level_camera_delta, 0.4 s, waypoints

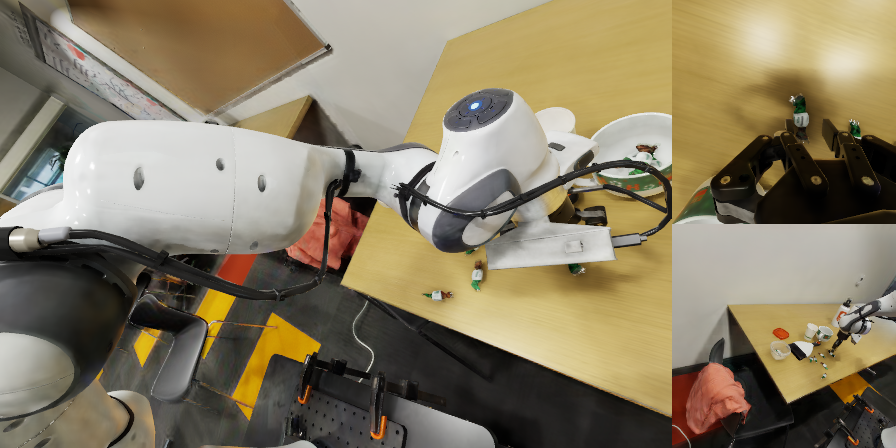R -27 585 294, -1 100 -2, -96 0 28, 39. Camera 636, -54 59 61, 74 67 0

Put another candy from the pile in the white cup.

R502537502501498500500
